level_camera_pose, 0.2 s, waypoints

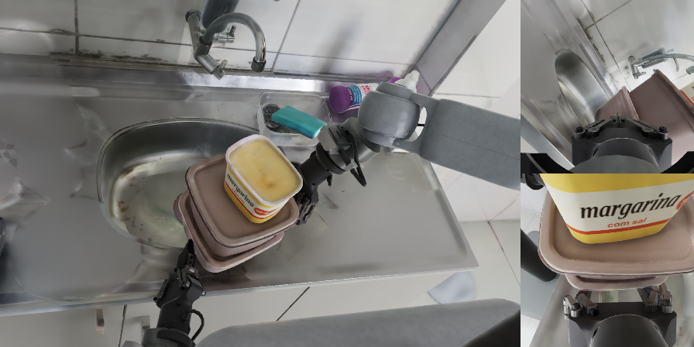R 226 771 473, -42 89 -17, -49 -6 87, 80. L 91 768 388, 11 12 99, 47 -88 5, 0. Camera 849, 22 79 57, 96 -27 0
R556693368458589483451494587080 L523692347511512599547412505000

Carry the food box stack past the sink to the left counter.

R537692361456588481451494587080 L511690341515510598546411502000
